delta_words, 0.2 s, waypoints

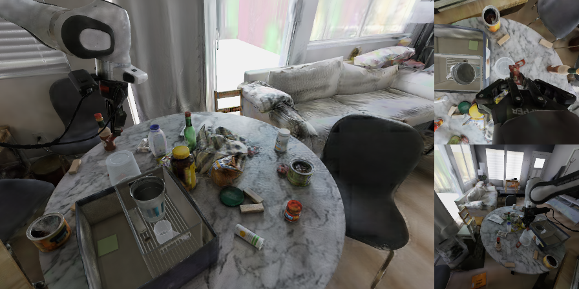R -323 361 572, -20 97 -14, -60 -1 80, 23. Camera 584, 0 59 81, 100 0 0

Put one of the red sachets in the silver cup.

R right 29 up 13 near 34 tipaway 3 ccw 1 tipright 4 close 22
